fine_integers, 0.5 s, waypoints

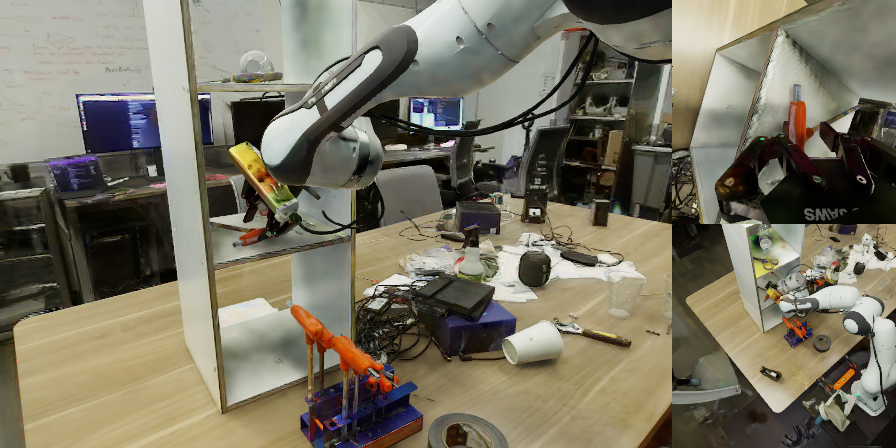R 821 90 349, 57 21 -79, 75 26 61, 41. Camera 80 428 596, 78 -56 -29, -58 -81 -1
82056,9000,34892,15508,21740,7451,4091

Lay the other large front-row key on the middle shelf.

82292,9107,34222,15492,21620,7382,4373
